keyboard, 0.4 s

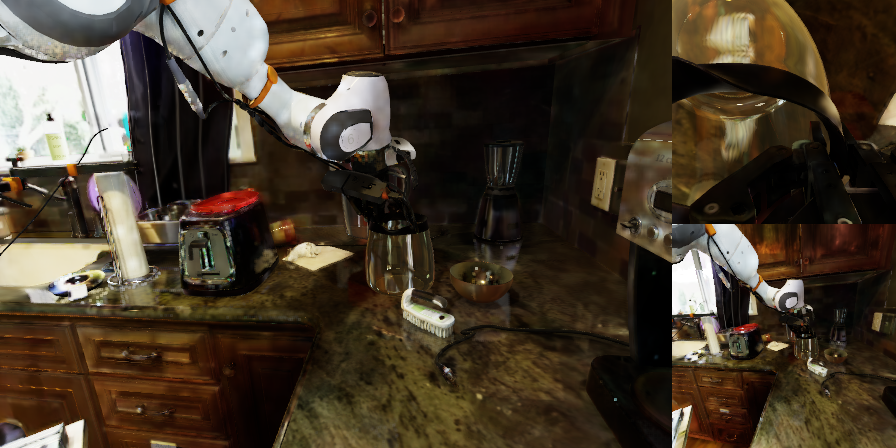R 76 235 790, 7 93 36, -81 -16 56, 11. Camera 369, -2 27 96, 100 6 0

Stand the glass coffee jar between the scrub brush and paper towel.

> x11
